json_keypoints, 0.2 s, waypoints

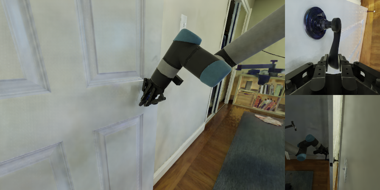R 710 145 150, 53 9 -85, -84 18 -50, 21. Camera 403 522 335, 62 -72 -31, -75 -66 1
{"arm": {"points": [647.1, 134.2, 251.4, 727.5, 141.3, 160.2, 692.8, 148.7, 139.4]}}

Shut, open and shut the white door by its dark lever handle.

{"arm": {"points": [682.1, 124.0, 252.0, 753.1, 136.7, 155.5, 735.8, 139.5, 145.3]}}
